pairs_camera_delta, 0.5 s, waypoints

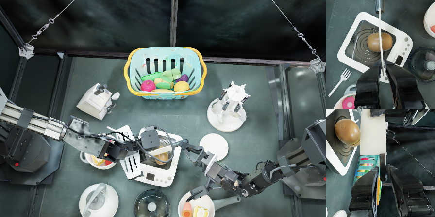R 61 115 923, -82 -49 30, -12 -36 -92, 12. L -55 149 937, 48 24 85, 28 87 -40, 2. Camera 1020, 0 -41 -91

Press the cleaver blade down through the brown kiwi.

R: position x=+0 y=+8 z=+21 rotation rx=+0.2 ry=+0.4 rz=+0.0 grip=-12 | L: position x=+0 y=+7 z=+21 rotation rx=+0.0 ry=-0.1 rz=-0.3 grip=-2
